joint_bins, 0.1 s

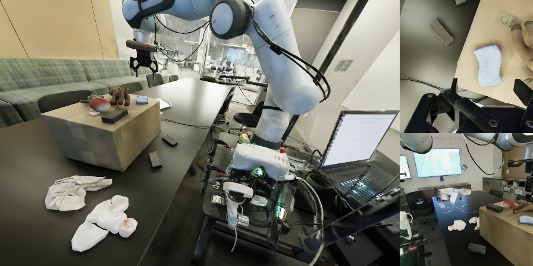R joints 6 39 -24 -68 16 104 46, 724 -129 422, -1 2 -100, 90 45 0, 87. Camera 193 565 595, 17 -83 -53, -95 -29 15

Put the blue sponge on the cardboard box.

done
